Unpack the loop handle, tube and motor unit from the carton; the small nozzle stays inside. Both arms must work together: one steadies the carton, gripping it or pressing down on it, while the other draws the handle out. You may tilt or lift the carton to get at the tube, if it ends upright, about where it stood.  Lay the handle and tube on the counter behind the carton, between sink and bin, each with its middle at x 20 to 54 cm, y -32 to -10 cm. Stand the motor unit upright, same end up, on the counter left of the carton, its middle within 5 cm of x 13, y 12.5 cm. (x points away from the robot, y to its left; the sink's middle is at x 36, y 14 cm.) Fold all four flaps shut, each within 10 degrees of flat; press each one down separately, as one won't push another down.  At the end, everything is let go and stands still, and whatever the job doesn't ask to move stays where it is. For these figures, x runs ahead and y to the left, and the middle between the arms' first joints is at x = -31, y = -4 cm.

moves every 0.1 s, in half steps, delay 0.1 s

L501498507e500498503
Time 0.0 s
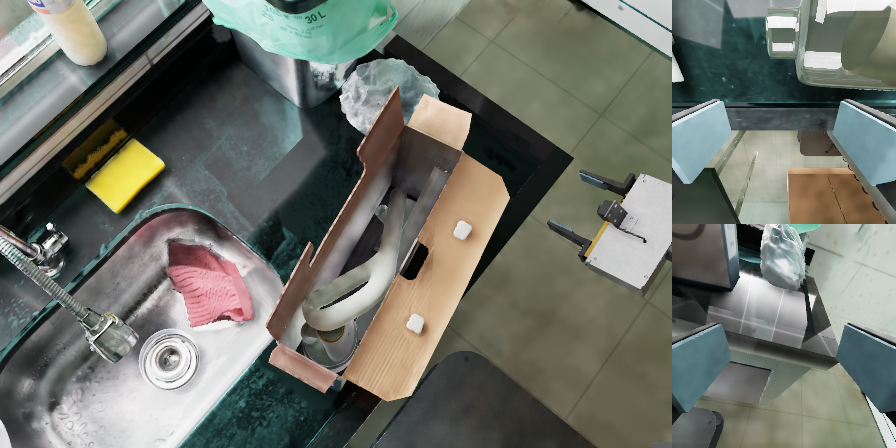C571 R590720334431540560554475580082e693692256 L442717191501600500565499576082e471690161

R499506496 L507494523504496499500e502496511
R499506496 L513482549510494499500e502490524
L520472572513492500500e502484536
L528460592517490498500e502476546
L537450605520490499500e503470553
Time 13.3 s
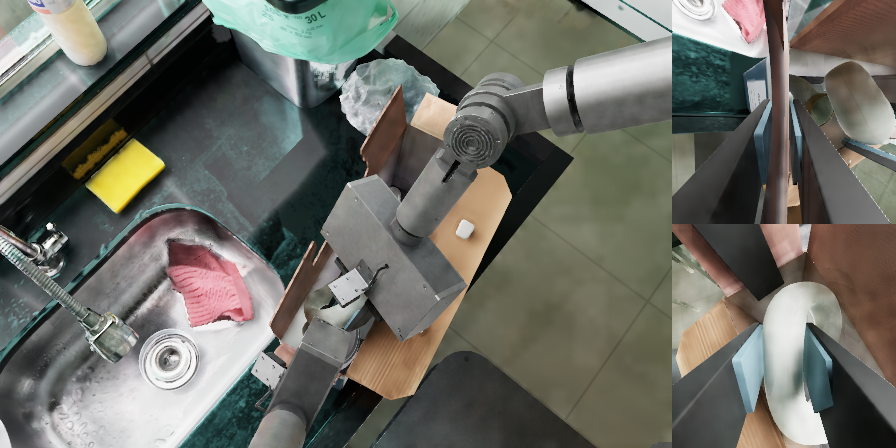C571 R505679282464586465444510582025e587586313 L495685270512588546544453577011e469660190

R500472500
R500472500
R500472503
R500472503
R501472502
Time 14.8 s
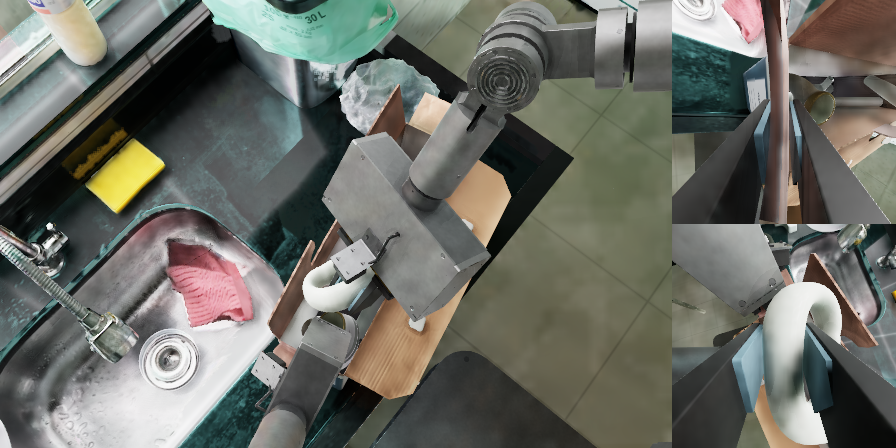C571 R506657284464586465444510582025e593577308 L495685270512588546544453577011e469660190

R498472501
R498472501
R501472502
R501472502
R498472501
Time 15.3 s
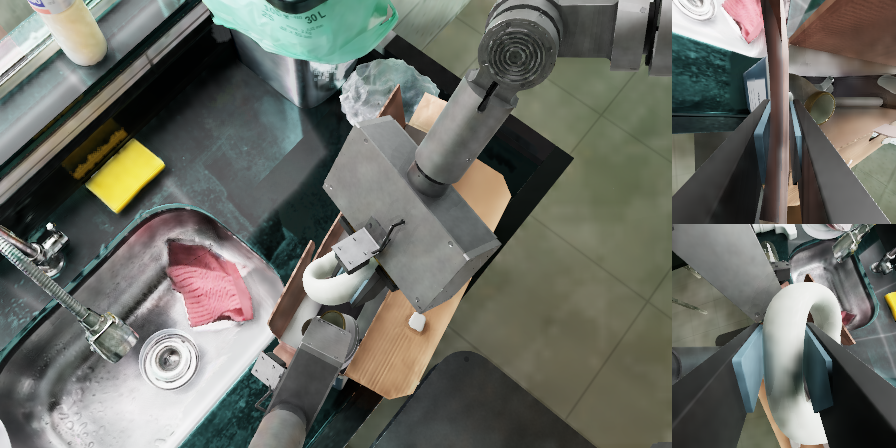C571 R506650284464586465445510583025e594575307 L495685270512588546544453577011e469660190

R498472501
R501472502
R501472502
R500472500
R498472501
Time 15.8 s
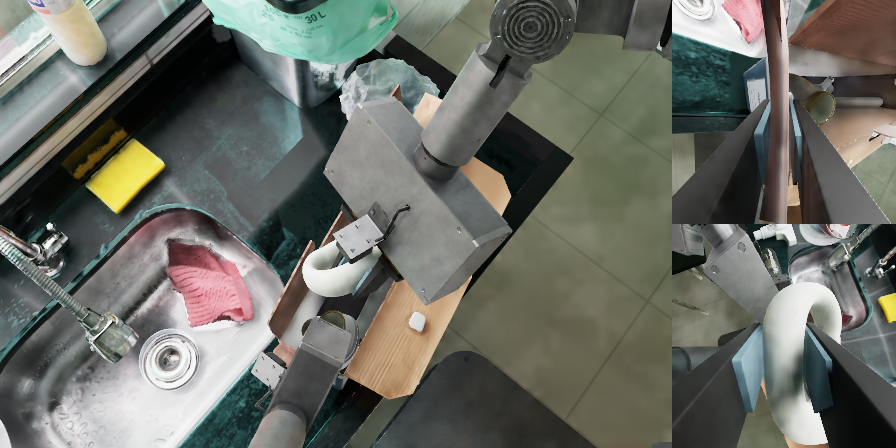C571 R506642284464586465445510583025e596573305 L495685270512588546544453577011e469660190

R500472503
R501474504503502500490
R503474503
R506488510514506498490
R509500516523510496490
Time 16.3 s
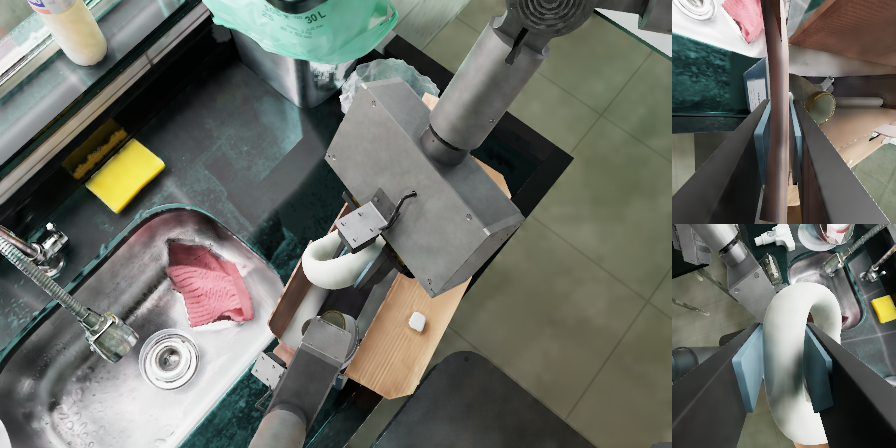C571 R507636286463588470447507584025e597571301 L495685270512588546544453577011e469660190

R513502518529512497490
R515504521533514495490
R511506522531510497490
R504508523528506499490
R495508522523496502490 L500496500
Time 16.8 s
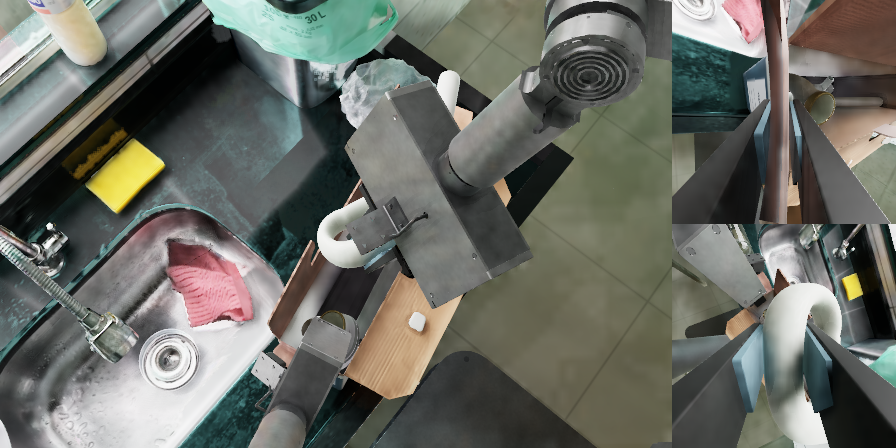C571 R510638291464593498455485588025e598566290 L495685270512588546544453577011e469660190

R487508519515488503490 L500492500
R483508520513486502490 L500488500
R483510520514486504490 L498488501503500497500
R483510520512486505490e496506517 L497492497
R484510519513486502490e493508519 L496498493500502500500
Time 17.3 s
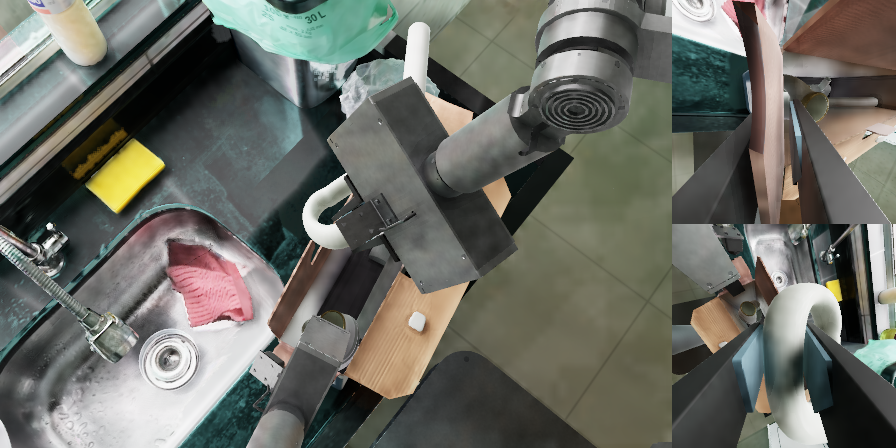C571 R506640296461592506447472580025e597567288 L495683270513587547543452577011e469660191

R483510517513486502490 L493500492500504500500
R482508518511486504490 L493500492500504500500
R483508520511486504490 L494500490500504500500
R484510519513486502490 L492500488500504500500
R484510519514486504490 L491500487500506500500
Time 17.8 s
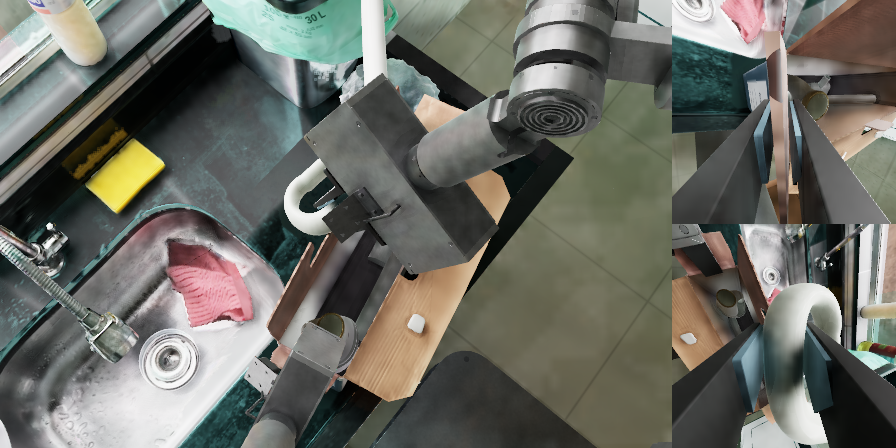C571 R501642301458590511438462568025e595569291 L494682268514587547545452575011e467660189

R483510520514486504490 L491502487
R484510519511486504490 L490502488500504500500
R484510519511484504490 L491502487498506501500
R487508522507476508490 L490500485498506501500
R489506520503468510490 L491500487500506500500
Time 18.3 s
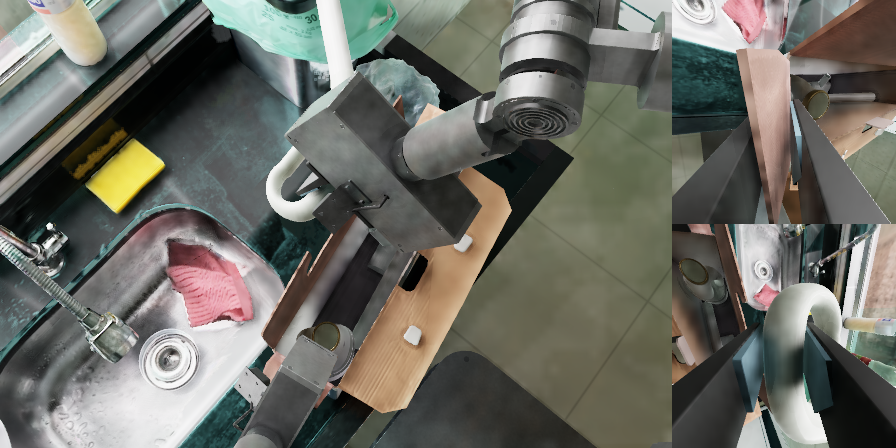C571 R497644307451586514430452553025e595570295 L492682265517587547548451573011e465660186

R493506522499466511490 L490500488500506500500
R491506521499466511490 L490500488
R491506523498466513490 L492502488501504502500
R491506521498464513490e519538589 L494502490
R493506522499466511490 L495502491500504500500
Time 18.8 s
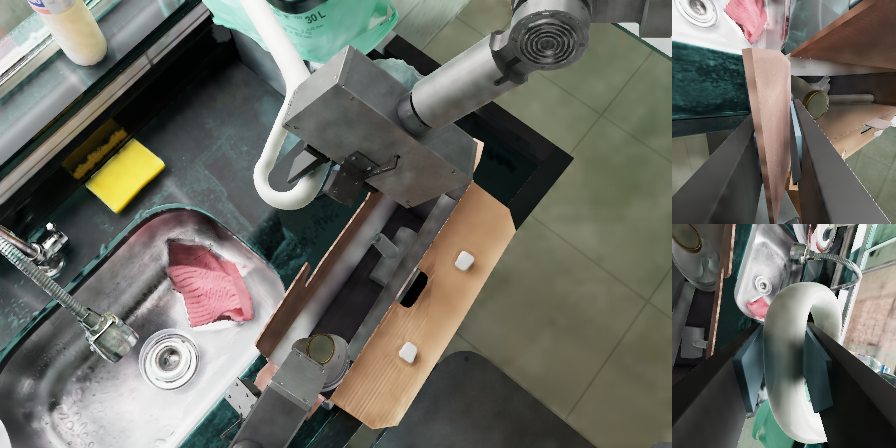C571 R494646312440580497422443527025e599574314 L490682262518587547551451571011e463661183

R494504521499468511490 L493500492
R496504514498480507490 L496500495
R496504514498482507490 L499504498498502501500
R493502514499478508490 L499506498
R495504515498480507490 L499506498497502503500
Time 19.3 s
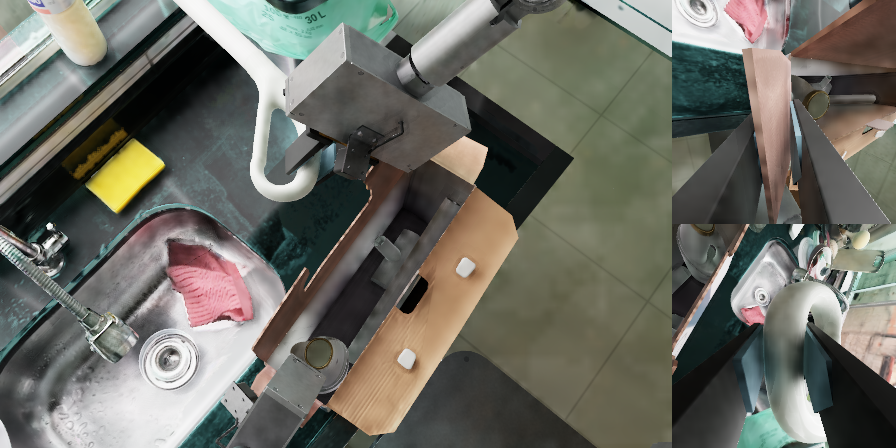C571 R493647316437575481423437507025e602584328 L489682261519587546552451570011e462661182

R496500511498482507490 L499506498
R495494510498486504490 L499506498
R495494510498488504490 L500506497
R497494508498490504490 L500506497
R498496507498492501490 L499506498497500503500
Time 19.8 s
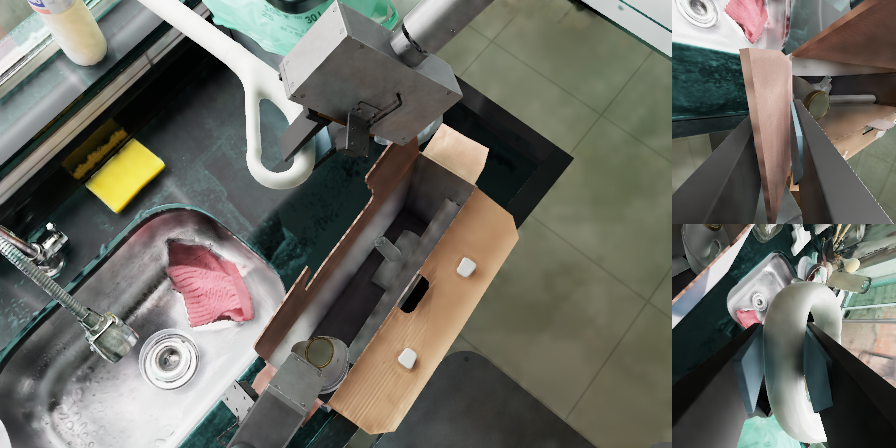C571 R492646318437571469426433496025e601591334 L489682261519587546553452570011e462661183

R497494505500492503490 L499506498
R497494505500492503490 L499504498
R498496504498494501490 L499504498
R497496505498496501490e493498492 L499506498
R498496504500494503490e492496491 L499506496
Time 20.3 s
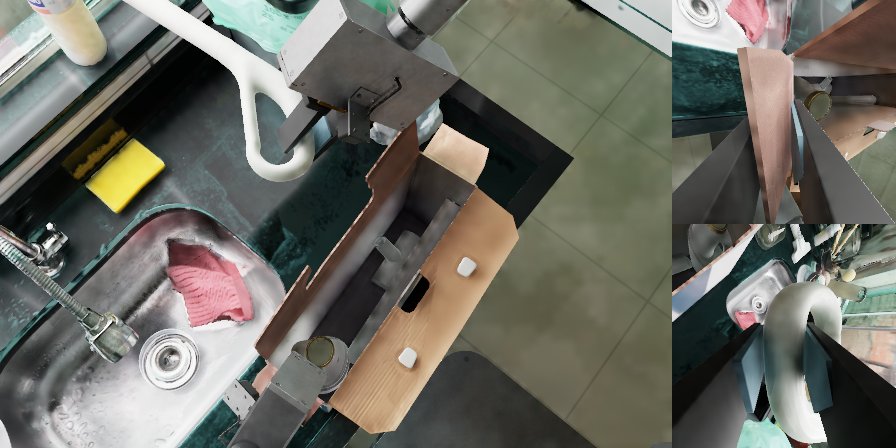C571 R491645320438570465427432493025e599594335 L489682261518587545553452570012e462660183

R498496504 L499506496
R498498504498496501490 L499506498
R498498504 L499504498
R498498504498496501490 L499506498
R498496501 L499506498
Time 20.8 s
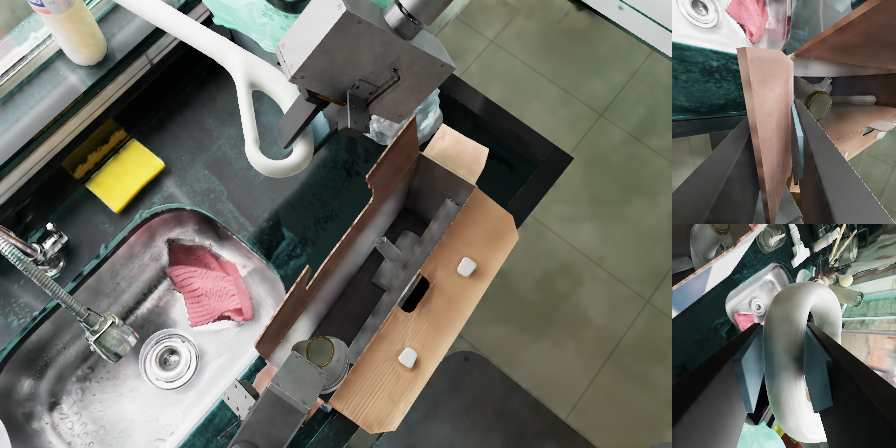C571 R491644321438569462429431490025e597595333 L489682261518587545553452570012e462660183

R497496503501496502490 L499506496
R498496504501494502490 L499506496
R498498504498494501490 L499506498
R497498503 L499506498
R497498503500496503490 L497506497
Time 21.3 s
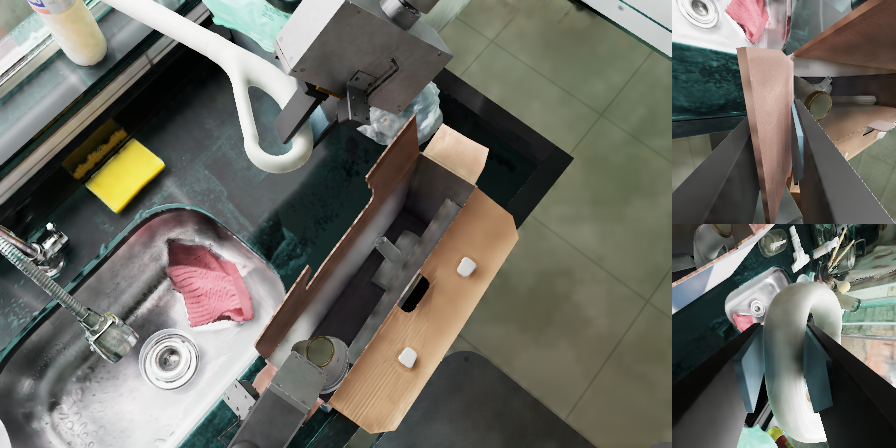C571 R491643322439568459429430488025e595597333 L489682261518587546553452570012e462661183

L499506496
L500506497
L499506498
L497506497
L497506497
L500504497
L500504497
L497506497
L497506497
L499506498
L500504497
L499504496
L497504497
L499506498
L499506498
R497520508500502497490e493512501 L497504497
R486578530500506494490e485542510 L497504497
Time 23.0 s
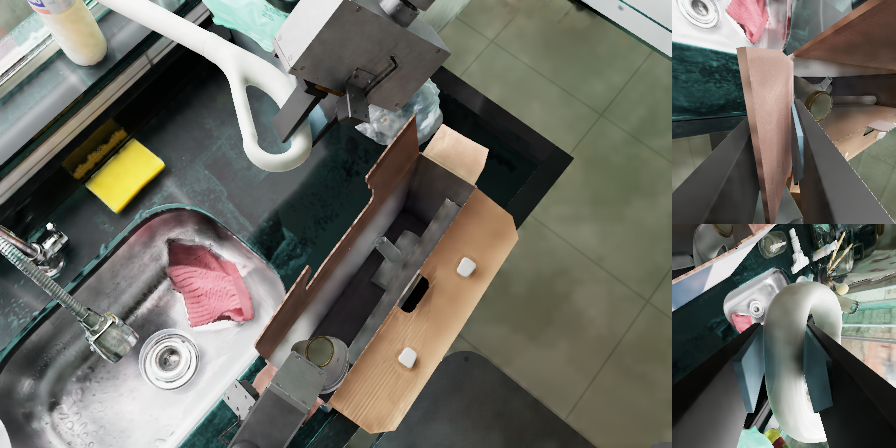C571 R490643322439568458430429487025e594600333 L489683261518587546553452570012e462661183

R481652551502514493490e477580520 L499506498
R487714561504518489490e478610524 L500504497
R507752560504518483490e480632520 L499504496
R527764550506516482490e486638512 L499504498
R544744533506514482490e497626505 L499504498
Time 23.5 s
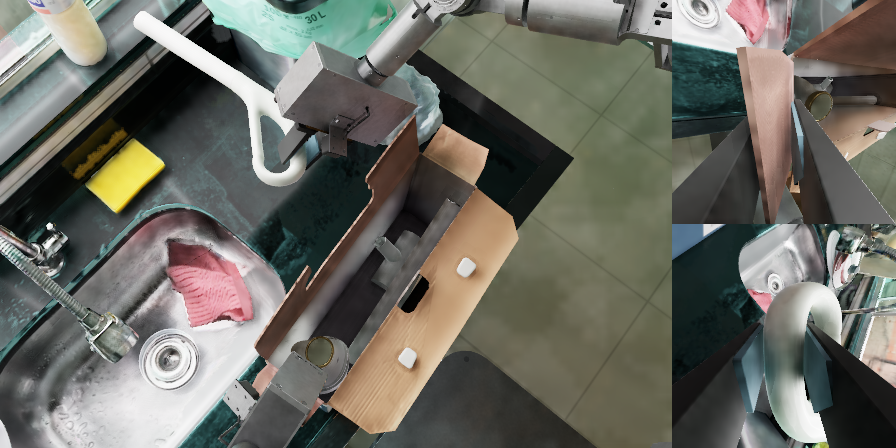C571 R488692337441575470423436494025e590622337 L489683261518587545553452570012e462661183

R550696518505510485490e503600500 L499506498
R536622508503506492490e504562499 L497506497
R517546501e503524500 L499504496
R504508502 L500504497
L499504498
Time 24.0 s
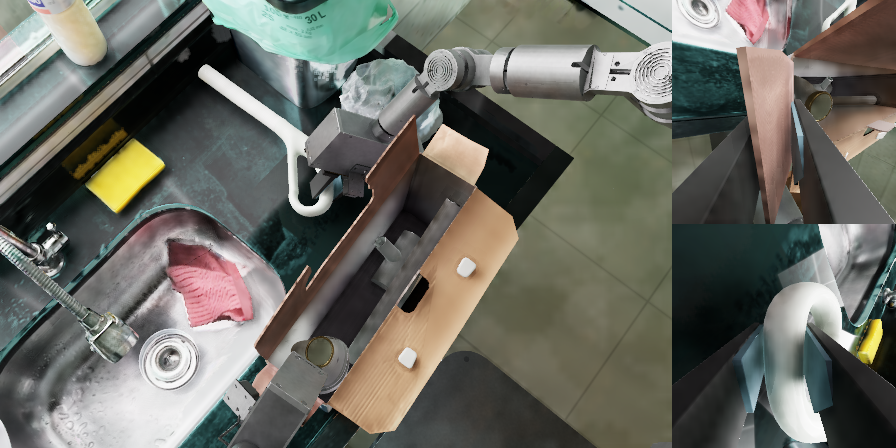C571 R496727340446580476418443497025e590641338 L489683261518587546553452570012e462661183

L497504497
L497506497
L499506498
L499504498
L499504496
L499504496
L499504498
L499506498
L499506498
L497504497
L499504496
L500504497
R500502500 L499504498
R499506498 L499506498
R500506500 L500506497
R502506499 L497504497
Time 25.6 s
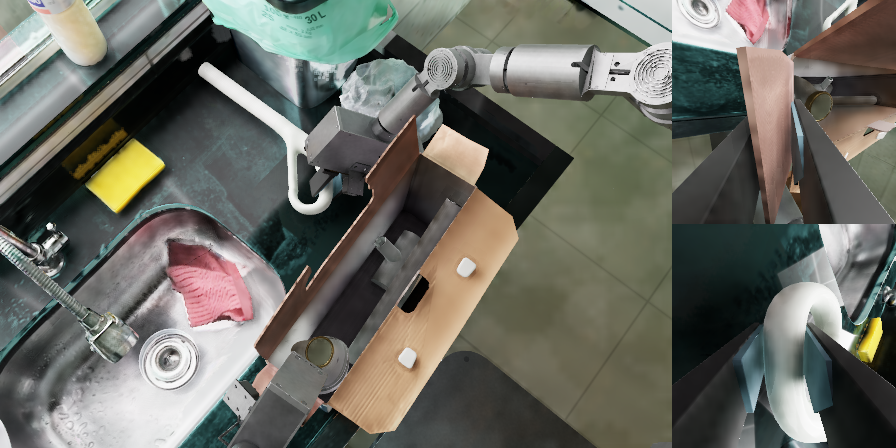C571 R496727341446580476418443497025e590642338 L489683261518587545553452570012e462661183

R502506499 L497504497
R500506500 L499504498
L499504498
R500504500 L499504496
R499504498 L499504496
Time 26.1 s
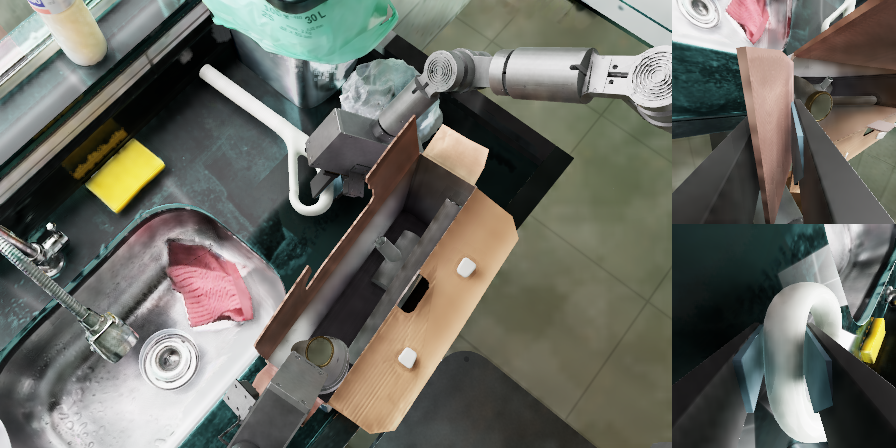C571 R496728341446580476418443497025e589643337 L489683261518587545553452570012e462661183

R499506498 L499506498
R500506500 L499506498
R500506500 L499504498
R500504500 L499504498
R499504498 L497504497
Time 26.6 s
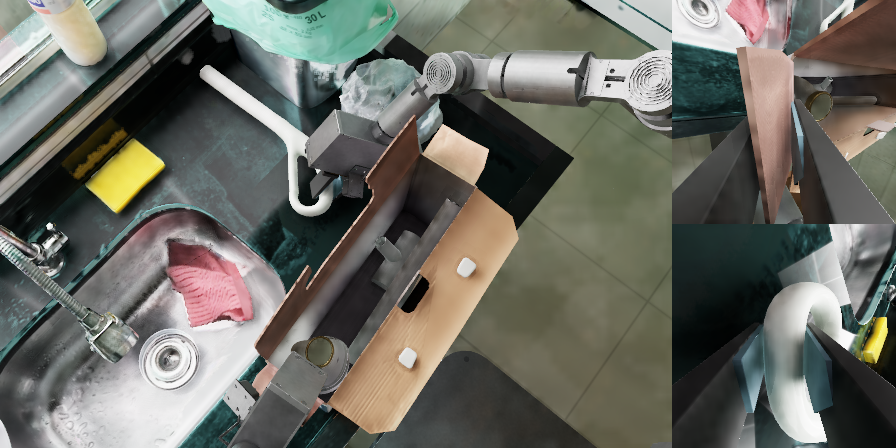C571 R496729341445580476418443497025e589644337 L489683261518587545553452570012e462661183

R499504498 L499504496
L500504497
L499504498
L499506498
L499506498
L497504497
L499504496
L500504497
L499504498
L499506498
L497504497
L497504497
L500506497
L500504497
L497504497
R498498501 L497504497
R497498500500500500504 L499504498
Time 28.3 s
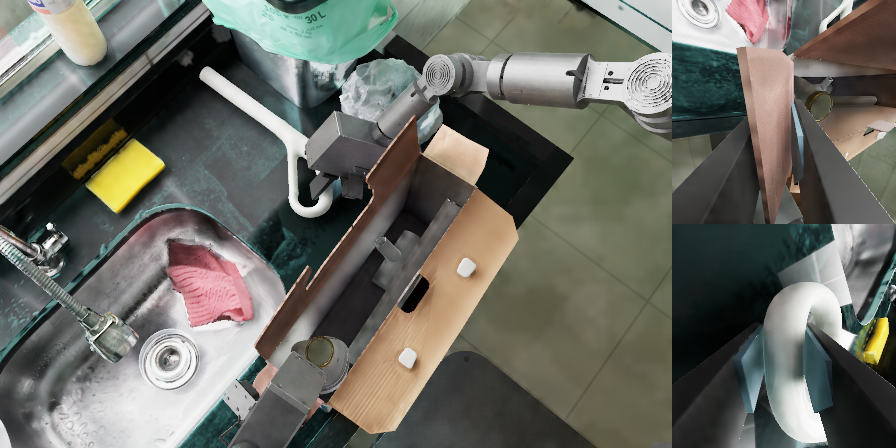C571 R496730341446580476418443497025e589644336 L489683261518587546553452570012e462661183

R497498500 L499506498
R497496500500500500514 L499504498
R497498500500500500505 L500504497
R497498500499500498506 L499504496
R497498500 L497504497
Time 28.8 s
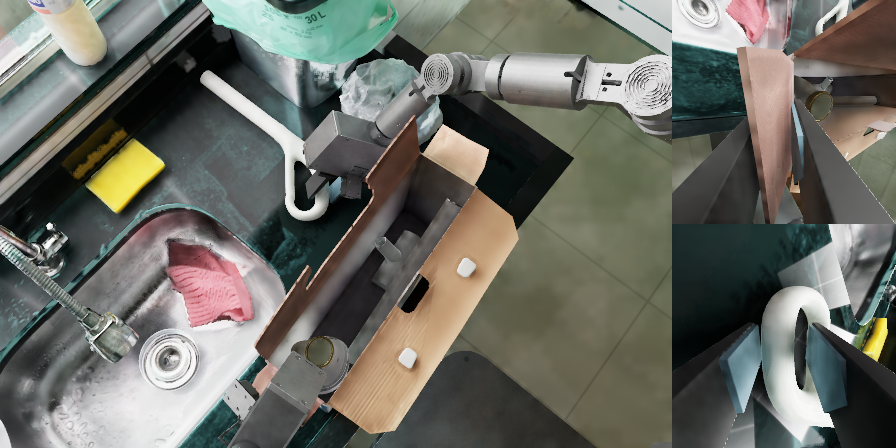C571 R495729341446581476418443497035e588644336 L489683261518587545553452570012e462661183

L499506498
L499504498
R504494502 L497504497
R510486505 L500506497
R512480508 L500504497
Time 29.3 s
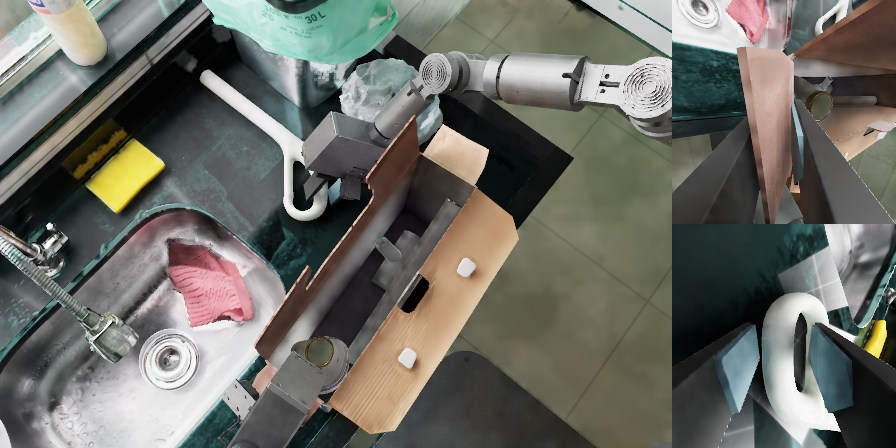C571 R495728340446580475418444497038e588644336 L489683261518587545553452570012e462661183

R513478510 L497504497
R511478506 L499504498
R510476505 L499504498
R507474502500500500494 L497504497
R504474502500500500494 L499506496
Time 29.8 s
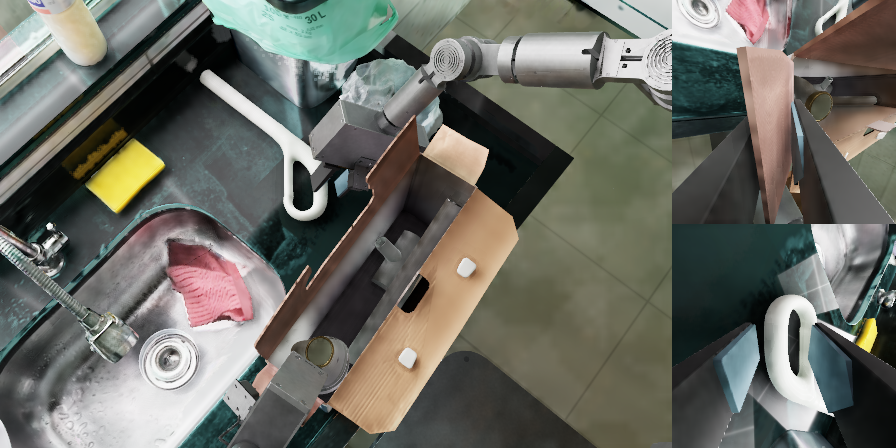C571 R498723341446580475418443497036e592638340 L489683261518587545553452570012e462661183

R503476500500500500494 L500504497
R503478500 L499504498
R501488502 L499506498
L499504498
L499504498
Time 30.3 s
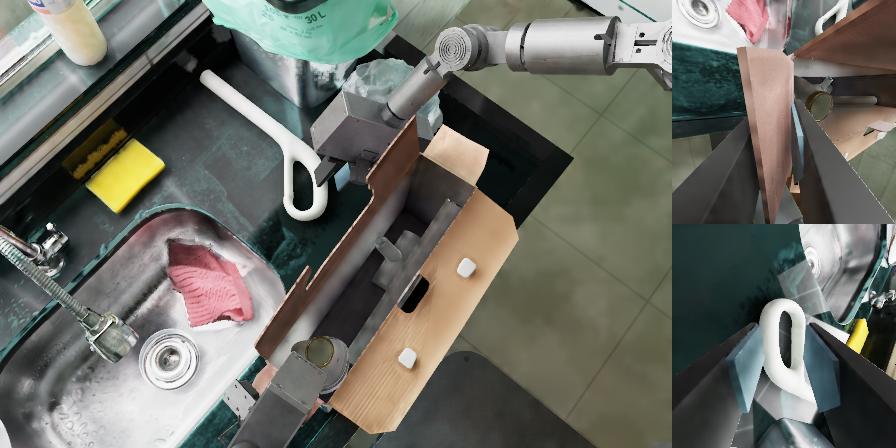C571 R499718341446580475418443497030e594633342 L489683261518587545553452570012e462661183

L497504497
L499504496
L500506497
L499506498
L499504498
L497504497
L497504497
L500504497
L500504497
L499504498
R504494502500502497500e503492503 L499504498
R518474508496504493500e508474506 L497504497
R537448521492506488500e513454510 L497504497
R557426533489510481500e523436512 L500504497
R576408540488514474500e529422512 L499506498
